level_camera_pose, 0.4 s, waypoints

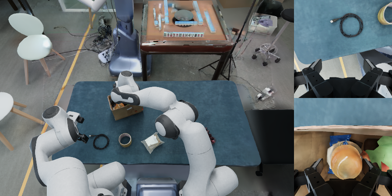R -235 1089 669, -28 95 -11, 89 30 33, 78. L -413 933 343, -1 100 0, 97 1 -25, 85. Camera 1182, -2 83 56, 100 2 0
R441772417472595489589530533078 L397733336499600500597501475085

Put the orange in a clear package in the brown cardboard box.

R443764418472595489589530533078
